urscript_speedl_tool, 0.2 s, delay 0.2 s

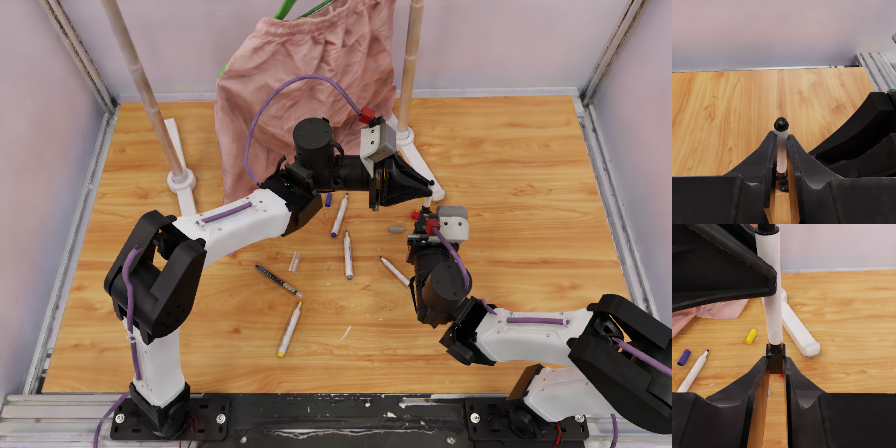R 132 790 472, 2 -5 100, 100 2 -2, 12. L 123 718 484, 100 -2 -5, -5 0 -100, 8. Camera 979, -2 86 50, 100 3 0

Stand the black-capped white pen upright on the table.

speedl(in_tool([-0.003, 0.002, 0.000, 0.00, 0.00, 0.00]), a=5) # right
rq_move(255) # right
speedl(in_tool([0.005, 0.000, 0.002, 0.00, 0.00, 0.00]), a=5) # left
rq_move(255) # left
